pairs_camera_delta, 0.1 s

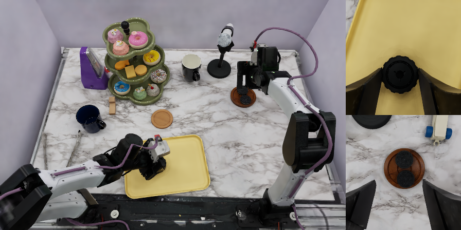R 296 -129 1035, -3 -25 97, 100 -4 2, 75. L -52 172 962, 73 1 68, 41 79 -46, 56. Camera 955, 0 -51 -86

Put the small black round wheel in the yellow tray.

R: position x=+0 y=+0 z=+0 grip=-1 | L: position x=+1 y=-1 z=+2 rotation rx=+0.2 ry=+0.0 rz=+0.0 grip=-41
